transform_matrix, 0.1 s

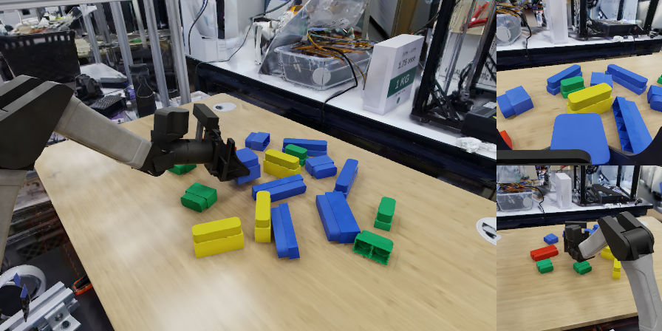R 552 170 48, 96 -12 -26, -12 -99 0, 60. Camera 224 -397 468, 45 71 -54, 83 -55 -4
matrix: 0.256 -0.125 0.959 0.552 -0.032 -0.992 -0.121 0.170 0.966 0.000 -0.258 0.048; gripper: 0.060

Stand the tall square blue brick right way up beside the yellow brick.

matrix: 0.282 -0.106 0.953 0.545 -0.004 -0.994 -0.110 0.167 0.959 0.028 -0.281 0.028; gripper: 0.046
